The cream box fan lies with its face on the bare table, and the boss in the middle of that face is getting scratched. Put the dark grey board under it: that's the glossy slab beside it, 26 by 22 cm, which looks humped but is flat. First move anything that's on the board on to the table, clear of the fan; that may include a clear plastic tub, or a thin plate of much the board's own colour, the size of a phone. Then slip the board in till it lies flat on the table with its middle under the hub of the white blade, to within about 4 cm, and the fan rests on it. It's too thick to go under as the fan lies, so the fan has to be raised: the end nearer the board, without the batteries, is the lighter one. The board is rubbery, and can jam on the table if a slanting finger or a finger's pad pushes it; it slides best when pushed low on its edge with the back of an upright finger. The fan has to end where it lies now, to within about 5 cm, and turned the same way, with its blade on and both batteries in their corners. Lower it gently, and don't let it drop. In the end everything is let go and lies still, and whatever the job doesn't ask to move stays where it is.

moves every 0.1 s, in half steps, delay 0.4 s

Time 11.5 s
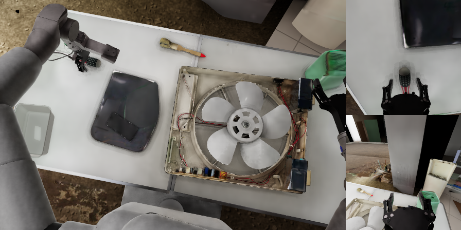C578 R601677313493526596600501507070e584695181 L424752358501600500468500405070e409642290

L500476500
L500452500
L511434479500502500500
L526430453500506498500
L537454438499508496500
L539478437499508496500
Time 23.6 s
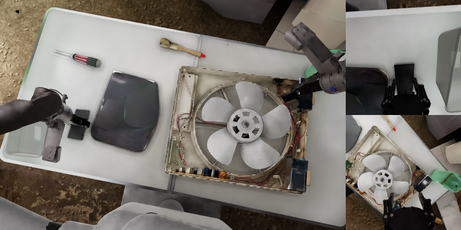C578 R582688310490599514583500556070e616607229 L416754300500600499402500519051e374636256

R458510489500466498500 L507438521500502500500
R463508490500470498500 L513434538498504500500
R468506493500476498500 L513442544498504500500
R471506492500478500500e498508511 L512462559496506501500
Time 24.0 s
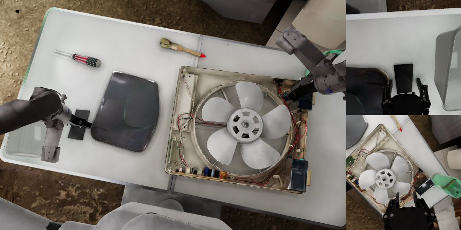C578 R576690309488599512571500570037e615605231 L415749300499600497402499519070e374635255

R470508493500476500500e500514510 L513476571492506502500
R465510492498476500500 L517480578491506504500
R476508493498484500500 L510486551495504503500
R476506493500482500500 L510486551496504501500
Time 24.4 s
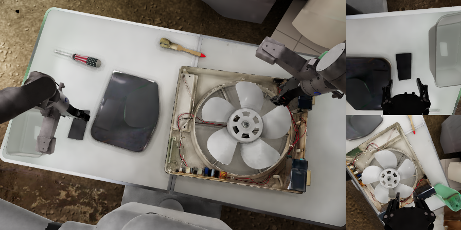C578 R571691308488599510559499581037e613603233 L417740306498600494402500522070e376633258

R470508493500476500500e499512513 L512484559492506502500
R467510491500476500500e499516515 L514484567493506504500
R458512489498472500500 L511488553492504502500
R454512488498464500500 L508490543494504501500
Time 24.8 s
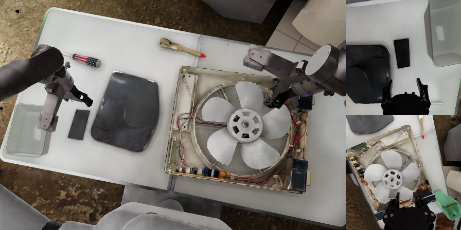C578 R566692307487599508547499588037e612604235 L420737317497599488403500525070e384632271

R450512489500460500500 L499490529
R452514487500462498500 L495494512
R451516485498462499500e485510530 L496498501
R449516485500462498500e485514530
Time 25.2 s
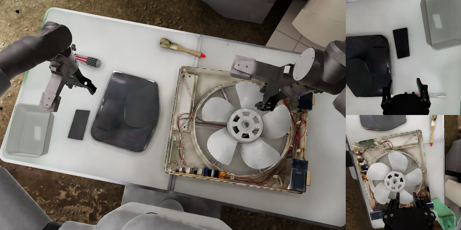C578 R557694305486599504523499597037e610605239 L423735329495598482404501529070e393630280

R447518486500464498500
R447518484500462498500
R449520483500462498500
R448522481501462496500 Le505492503
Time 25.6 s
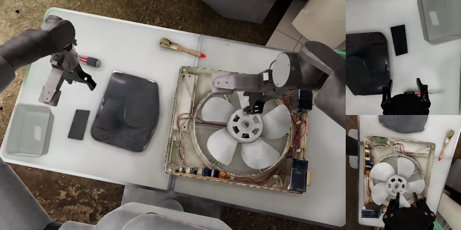C578 R548697303487599501497499600037e606605245 L423734330494598483404500530070e395628282

R446524482501462496500 Le505490503
R444526480501462496500
R446528482503462495500
R446526480503462495500
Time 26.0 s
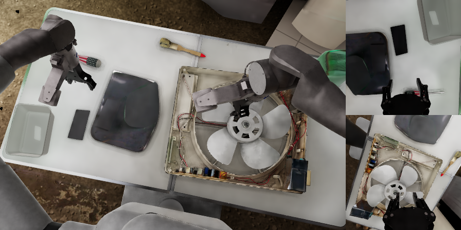C578 R539700301490599498473499596037e601605250 L422734330495598482404500529070e396628282

R446526480503462495500
R446526480503462495500
R445528478501462496500
R444528480501462496500
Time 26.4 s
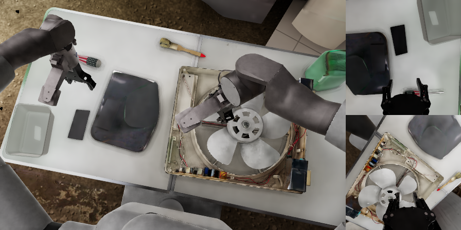C578 R529705298494600498449498586037e593605257 L422734330494598483404500529070e396627283

R446528482503462495500
R446526482503462495500
R447530486503462497500
R448534490503464497500
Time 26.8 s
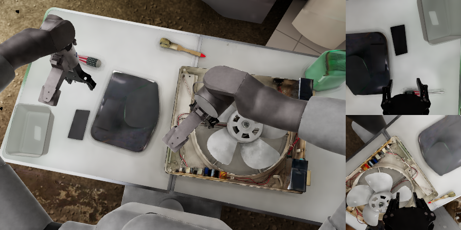C578 R518710295498600500427499569037e583606263 L422734330494598483404500529070e396627283

R455540492503466497500e460536524
R462540495503468497500e472542521
R471530492502478500500
R476524493502482500500
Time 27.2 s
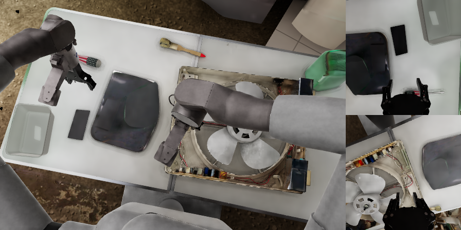C578 R507717293502600504410500544037e573609268 L422734330494598483404500529070e396627283

R481522498502484500500
R483522498500486500500e496534509
R487518499500488500500e502536508
R486516495498492500500
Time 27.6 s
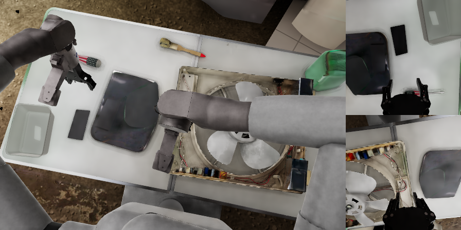C578 R502722293502600507405500530037e568614271 L422734330494598483404500529070e396627283

R491508498
R491508498500494500500
R491512498502490500500e503524503
R489514496500490500500e503530505
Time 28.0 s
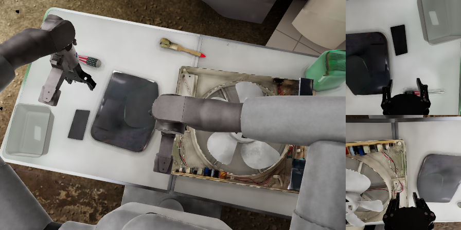C578 R500725293502600508402500522037e566618273 L422734330494598483404500529070e396627283

R490510492
R498504499
hold
hold
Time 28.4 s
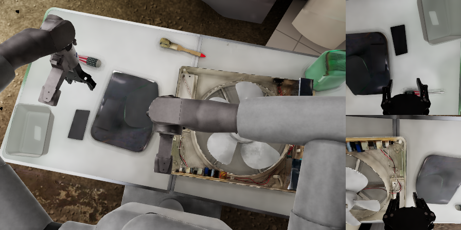C578 R498727293502600509401501516037e565621273 L422734330494598483404500529070e396627283

hold
R500518498 L501514498506500499500
R500534498 L505528495512500497500
R501554496 L504544489516500498500
R499560494e501558504 L505550486518500498500
R501550494e507558503 L504542483512500497500
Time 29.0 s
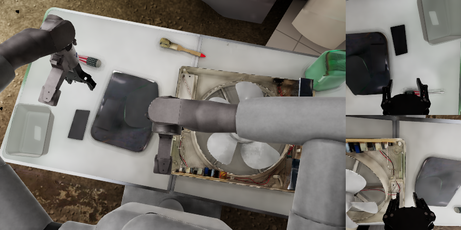C578 R498728293502600509401500516037e565624274 L423735330495599485404500529070e395627282

R498538490 L503536485505500497500e482526486
R499530496 L500532492504500499500e489528490
R500526498 L501530494
R499522496e505532497 L501524496502500500500
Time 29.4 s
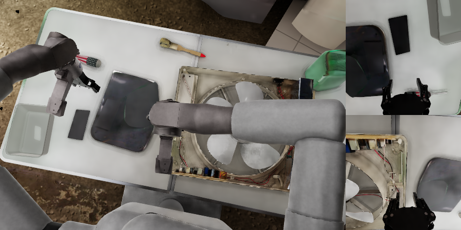C578 R498739293502600509401501516037e565631274 L424744329497600497404498529070e391630279

R500516498e509532496 L500518500
R499516494 L498514500
R500514498 L498514500
R500516498 L496516501
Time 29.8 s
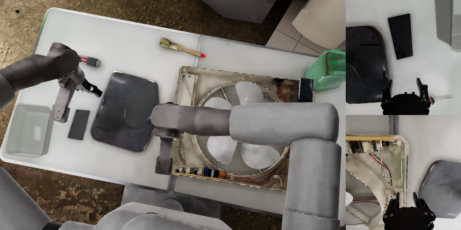C578 R498744293502600510401501515037e565636274 L425749328498600499404498529070e390633278

R500516498 L496516501
R497512497e505522497 L496512501
R497506497e505518497 L496506501e495510495
R497504495 L496504501e495510495
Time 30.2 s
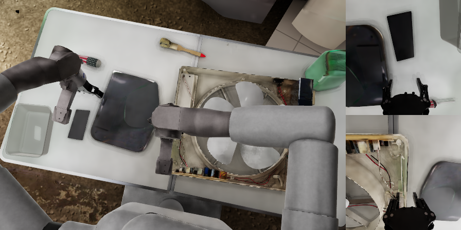C578 R498746293502600509401501516037e566640274 L425752328498600499404498530070e391635279

L496502501
L496500501
L494500501
L496500501
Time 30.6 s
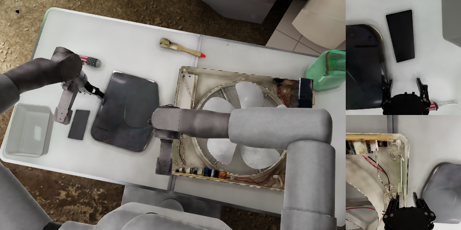C578 R498748293502600509401501516037e566643273 L425753328498600499405498530070e391636279

hold
hold
hold
R500500500500500500463
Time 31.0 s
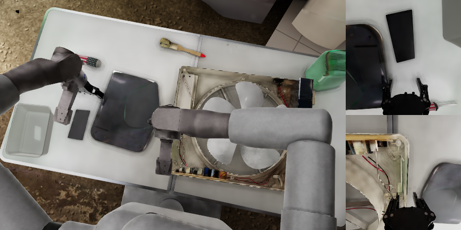C578 R498748293502600509401501516037e566643273 L425753328498600499404498529070e391636279

R500500500500500500463
R500500500500500500477
hold
hold
hold
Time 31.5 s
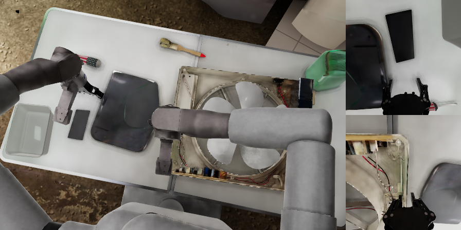C578 R498748292502600509401501516003e566643273 L425753328498600499404498529070e391636278

hold
R500482500501500506498
R502464500502500510498
R505442503503500514497
R505428505504500516497
R508414506505502519497
R508406506505502521497
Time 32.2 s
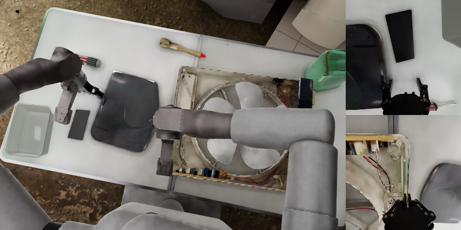C578 R498744292498600509401496515003e571640272 L425753328498600499404498529070e391636278

R510402506506500523497
R509400504506500523497
R513400503506500523497e579480452
R513400503508500525497e578486447
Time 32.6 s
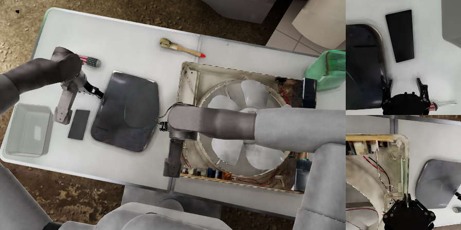C578 R501729291485598511403483516003e584633268 L425753328498600499404498529070e391636278

R521402503506502525497
R523402503506502525497
R529404501506500523497
R535408500507500523497
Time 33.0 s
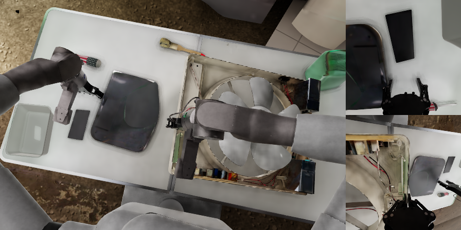C578 R504711291469594513407467515003e599628259 L425753328498600499404498529070e391636278

R541410501507502523497e564506415
R545412500508502525497e559512410
R549418499506502525498
R555420497506502523497
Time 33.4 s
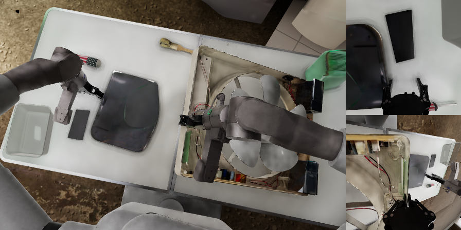C578 R511694290455588515413453514003e612627244 L425753328498600499404498529070e391636278

R557424497505502521497
R559428498505502521497
R555438499505502519497
R549448501504504518497
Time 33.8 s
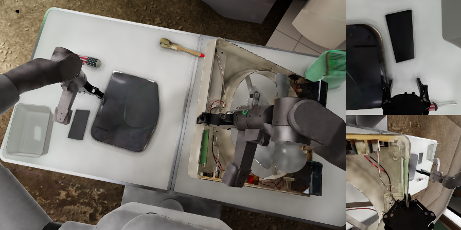C578 R520680288443580517421440513003e621628229 L425753328498600499404498529070e391636278

R537460501505504511497
R530468503504504509497
R517482504
R507490504
